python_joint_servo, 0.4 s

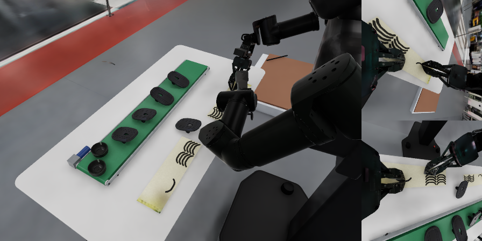R joints 0 -71 23 -96 -9 4 58, 342 -353 16, 5 47 -88, 100 -9 1, 4. L joints -42 9 -86 -94 57 38 31, 311 -249 14, 36 -63 -68, -87 -50 0, 0. Camera 113 645 799, 33 -62 -72, -88 -47 0
right.servo_j([0.001, -1.240, 0.407, -1.674, -0.158, 0.065, 1.017])
right.gripper.move(0.004)
left.servo_j([-0.729, 0.153, -1.501, -1.639, 1.003, 0.660, 0.543])
left.gripper.move(0.000)

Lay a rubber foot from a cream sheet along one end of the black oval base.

right.servo_j([0.027, -1.283, 0.387, -1.712, -0.196, 0.079, 1.007])
right.gripper.move(0.001)
left.servo_j([-0.728, 0.152, -1.502, -1.637, 1.008, 0.669, 0.544])
